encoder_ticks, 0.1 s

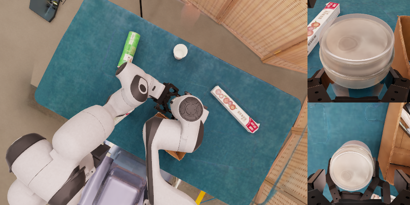R joints 11 2 12 -121 -1 125 65, 512 -34 266, 3 1 -100, -100 -6 -3, 85. L joints -11 17 -1 -126 -75 124 89, 526 -21 175, 1 -82 -57, -100 -1 0, 66. Camera 445 51 1196, 3 2 -100, 51 -86 0
2173,2073,2184,670,2038,3468,2785,85,1921,2237,2037,619,1191,3462,3055,66

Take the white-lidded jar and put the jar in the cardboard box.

2176,2112,2187,722,2031,3434,2816,85,1920,2243,2036,625,1191,3463,3057,26
